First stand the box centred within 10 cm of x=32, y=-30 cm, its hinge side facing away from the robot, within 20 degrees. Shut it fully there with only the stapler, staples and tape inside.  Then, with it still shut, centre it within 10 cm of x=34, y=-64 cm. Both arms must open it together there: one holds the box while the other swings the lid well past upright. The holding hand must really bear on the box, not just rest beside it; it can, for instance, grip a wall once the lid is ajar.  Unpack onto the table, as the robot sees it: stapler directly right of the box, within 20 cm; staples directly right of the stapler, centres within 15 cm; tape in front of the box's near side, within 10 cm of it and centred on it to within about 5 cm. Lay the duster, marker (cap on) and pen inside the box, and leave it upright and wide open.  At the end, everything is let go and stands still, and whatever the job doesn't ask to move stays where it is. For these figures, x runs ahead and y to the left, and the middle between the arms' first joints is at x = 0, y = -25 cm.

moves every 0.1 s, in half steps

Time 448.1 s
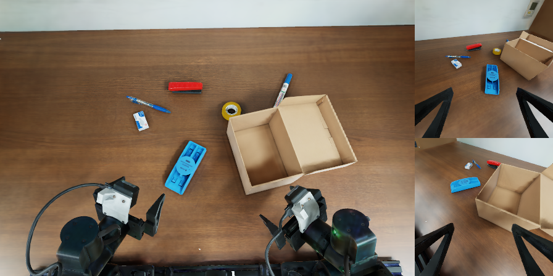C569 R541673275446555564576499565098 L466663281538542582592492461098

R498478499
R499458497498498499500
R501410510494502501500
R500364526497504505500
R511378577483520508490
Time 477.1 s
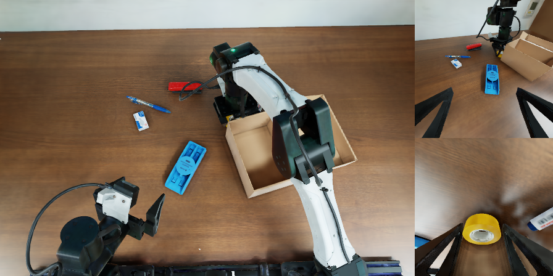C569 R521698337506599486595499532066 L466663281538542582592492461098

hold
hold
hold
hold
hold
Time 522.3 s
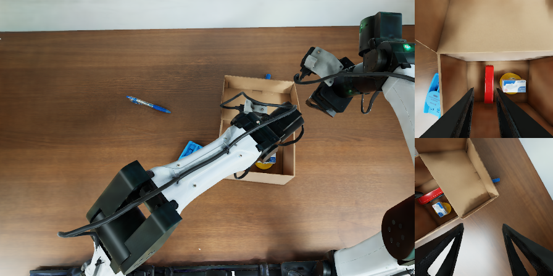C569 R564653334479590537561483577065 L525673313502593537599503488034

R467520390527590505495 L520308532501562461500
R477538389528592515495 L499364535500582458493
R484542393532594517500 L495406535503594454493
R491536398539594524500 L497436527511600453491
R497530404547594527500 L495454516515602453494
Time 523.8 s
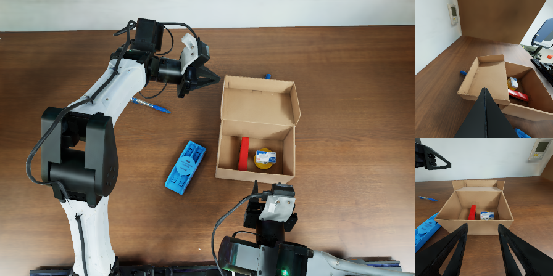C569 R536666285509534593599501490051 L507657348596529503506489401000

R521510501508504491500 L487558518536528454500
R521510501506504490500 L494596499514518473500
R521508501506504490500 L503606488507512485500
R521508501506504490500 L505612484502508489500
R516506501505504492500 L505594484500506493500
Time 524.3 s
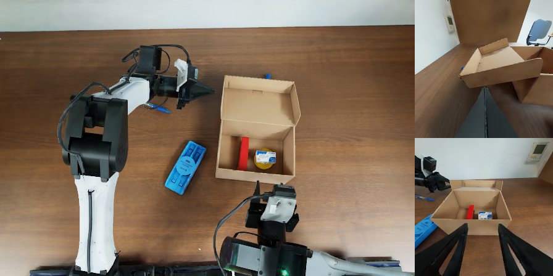C569 R537667285511533594599498489051 L505680351599516499499499400000

R511502502503502495500 L505574484496506495500
R506500501 L511544486496506495500
L519524488499506497500
L518508490499506497500
L514500490499506497500
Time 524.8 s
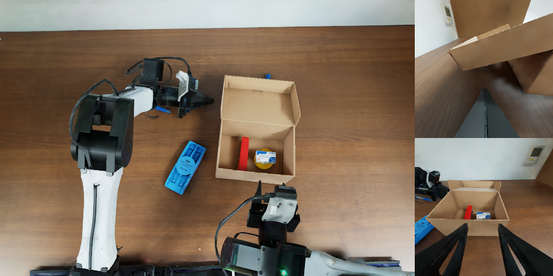C569 R538668285512531594599497488051 L505690350599517498499497400000

L513498491499506497500
L513498491499506497500
L513496494502506497500
L515494495505506496500
L514492497505506496500
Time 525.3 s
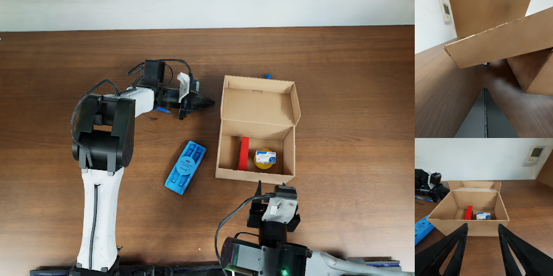C569 R538667285512531594599497489051 L506691349599517497498495400000

L510488499504504498500
L503488502
L501492503
L499492502
L499494502
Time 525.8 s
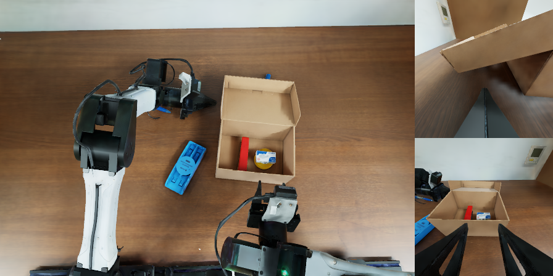C569 R538667285512531594599497489051 L507690348599516496496496400000

L499496502
L499496502
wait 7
R496504514495494492500 L516500501492498502500
R493506526492488483500 L535502501485496505500
R502512550491486476500 L553504498483496504500
R507520568494488472500 L565512491482496506500
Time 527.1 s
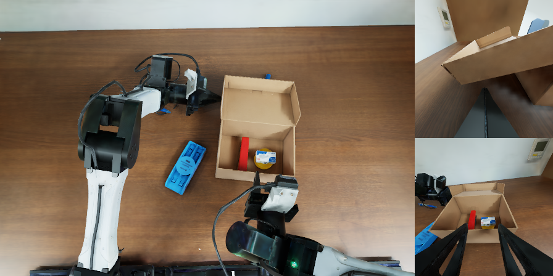C569 R537666292510530595599507488051 L513688351599515496496501400000

R511540550494490472500 L549520486482496506500
R511562521491492473500 L533524485482496506500
R506560501489494479500 L512526489485494505500
R505540496491498487500 L504526490488496504500
R503530495492498490500 L502518489486498500500
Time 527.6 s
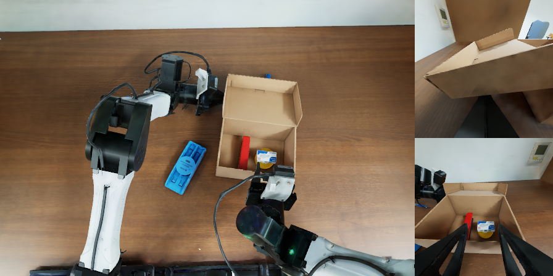C569 R539671297511529595599500488051 L518687350599515496497498400000

R503530495491496492500 L501506494483500497500
R501530494491496492500 L501482506479500492500
R503530492489496491500 L502462515475500487500
R503530492489496491500 L500432526480500483500
R501528494490494494500 L500412533482500479500
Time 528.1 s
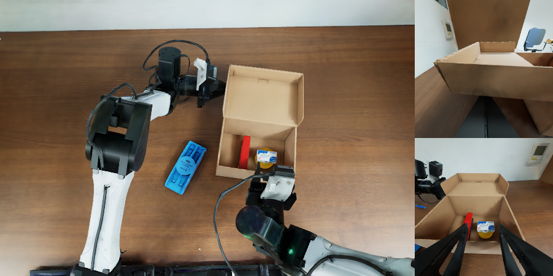C569 R539671298512528595599500487051 L519676354600505496496502400000

R500528493490494494500 L499398516487500487500
R503528492491496492500 L498396499485498498500
R503528492490496494500 L499386476494496506500
R503528492490496494500 L500354458515494507500
R501526494490496494500 L496356434528494508500
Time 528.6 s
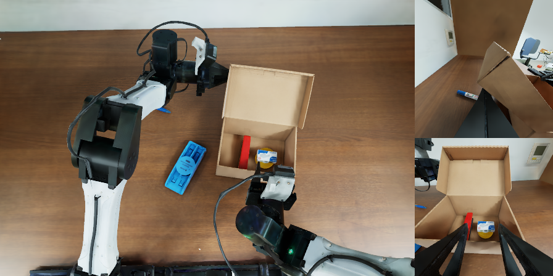C569 R539671298512528595599500487051 L519657351600505496496491400000

R501526494490494494500 L494382416529494511500
R501526494490494494500 L493432394524496515500
R501526494490494494500 L493466383522496518500
R501526494490496494500 L492496380517496522500
R501526494490496494500 L491514381516496524500
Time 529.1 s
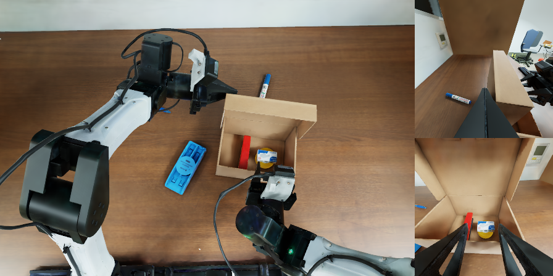C569 R539671298512528595599500487051 L517644328599516496497495400000

R501526494492496495500 L492528399514498523500
R504526493492498495500 L494538416512498519500
R504488486496504510500 L494542437508498517500
R503450480502512527500 L493544446505498515500
R491450443505510529500 L494542456506498513500
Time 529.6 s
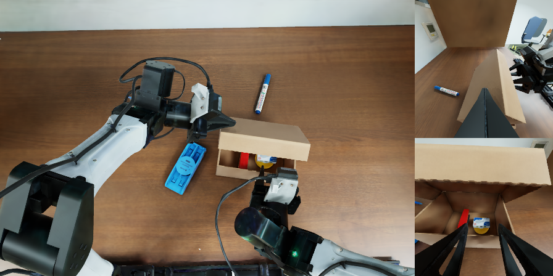C569 R541671293514534593599494487051 L516650314597526496497497400000

R471452414513506532500 L495542459506498513500
R468462423515502526500 L496546462507498511500
R467466447516502527500 L496552462507498511500
R466470474517504534500 L494572461503498511500
R466474493516506538500 L495592459497498512500
